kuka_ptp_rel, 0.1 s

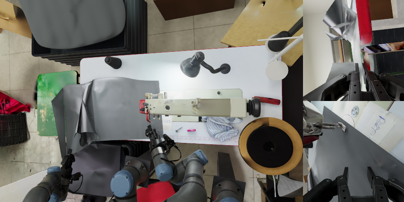R joints 134 -61 144 -219 -91 90, 275 191 42, 53 49 -70, -51 -48 -72, 40. L joints 191 -46 107 -78 -165 -102, 34 725 19, 100 -5 -8, -7 10 -99, 9. Camera 464 -140 1218, -3 29 -96, 13 -95 -29

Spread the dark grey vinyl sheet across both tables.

R: GRIP(39.9)
L: PTP_REL {A1 -0.09, A2 0.04, A3 -0.07, A4 0.06, A5 -0.05, A6 0.06}
L: GRIP(0.0)
